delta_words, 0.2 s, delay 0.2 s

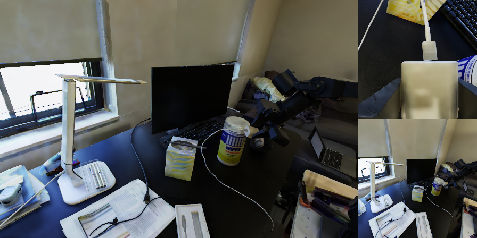R 294 311 559, -51 82 27, 1 -31 95, 38. Camera 558, 4 45 89, 100 -8 0

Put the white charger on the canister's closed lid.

R left 8 up 11 away 37 tipnear 4 cw 5 tipright 1 close 6
